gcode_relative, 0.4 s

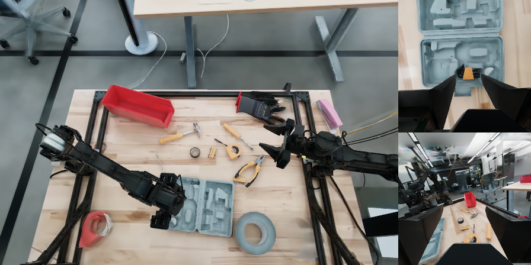R 65 -228 209, 32 95 5, 92 -30 -25, 80. L -144 98 59, -3 -30 -95, -99 11 -1, 53. Camera -309 -19 1014, 43 2 -90, 1 -100 -2

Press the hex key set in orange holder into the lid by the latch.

T2 G91 G1 X0.0 Y0.8 Z-1.8 A-2.2 B0.5 C-0.5 S64.2
